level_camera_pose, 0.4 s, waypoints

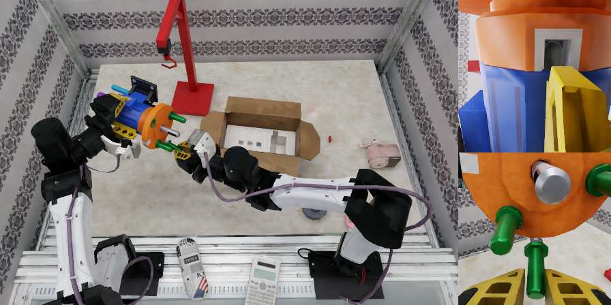R -136 697 400, -87 5 49, 49 1 87, 13. L -259 625 460, 57 14 81, -6 99 -12, 86. Camera 956, -2 87 49, 100 2 0
R466674350413505549549501587013 L435656365557514581494599488086

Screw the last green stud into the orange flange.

R466672350412503548548501588009 L435657365558515580493599487046
